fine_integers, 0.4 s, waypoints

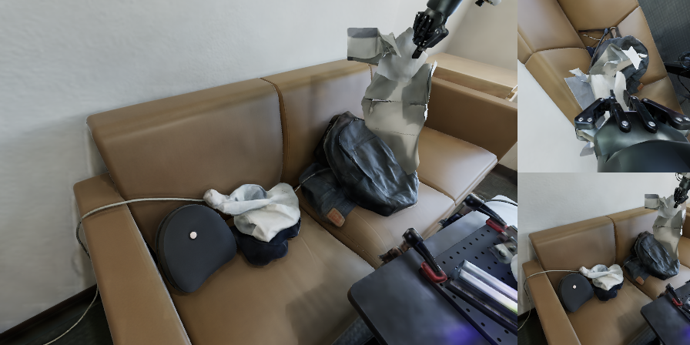R 575 -229 565, 19 -7 -98, -90 39 -20, 25. Camera 99 570 754, 64 -38 -66, -47 -88 5
57503,-22892,56471,-16524,25202,-2498,2531

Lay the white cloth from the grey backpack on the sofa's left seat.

55833,-22846,56822,-16870,25220,-2156,3
